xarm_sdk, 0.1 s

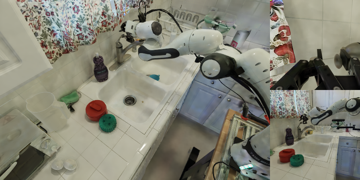R 948 -262 270, 87 -23 -44, -45 -1 -89, 39. Camera 344 476 766, 36 -54 -76, -83 -56 0
arm.set_servo_cartesian([947.9, -261.5, 270.0, -116.1, -6.4, -101.7])
arm.set_gripper_position(377)

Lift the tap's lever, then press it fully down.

arm.set_servo_cartesian([947.2, -258.5, 270.1, -116.2, -6.4, -101.5])
arm.set_gripper_position(375)
